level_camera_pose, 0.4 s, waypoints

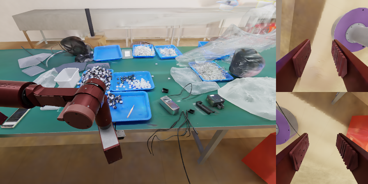R 563 476 258, 1 100 0, 87 -1 50, 43. L -101 487 244, 1 100 1, 39 1 -92, 32. Base. Head 0 40. Camera 631, 0 64 77, 100 1 0
R641619314501600500587499550043 L475622311501600501539501408032 B500500500 E500500

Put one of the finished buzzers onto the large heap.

R641619314501600500587499550042 L475622311501600501539501408030 B519505498
